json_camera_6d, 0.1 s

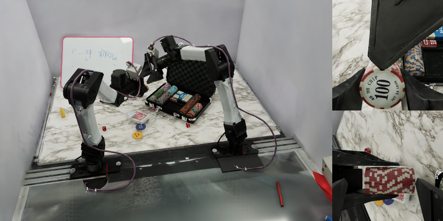R -105 -162 1398, -89 36 27, 35 18 92, 84. L -120 -116 1401, 52 -39 76, 85 32 -42, 40. Camera 928, 0 -78 -63
{"right": {"position": [-0.105, -0.162, 1.398], "rotation": [-0.284, -0.913, 0.293, 0.353, 0.184, 0.917], "gripper": 0.084}, "left": {"position": [-0.120, -0.116, 1.401], "rotation": [0.081, -0.862, -0.500, 0.849, 0.322, -0.418], "gripper": 0.040}}

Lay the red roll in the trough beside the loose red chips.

{"right": {"position": [-0.108, -0.144, 1.406], "rotation": [-0.281, -0.907, 0.315, 0.375, 0.199, 0.906], "gripper": 0.085}, "left": {"position": [-0.120, -0.116, 1.401], "rotation": [0.081, -0.862, -0.500, 0.849, 0.322, -0.418], "gripper": 0.000}}
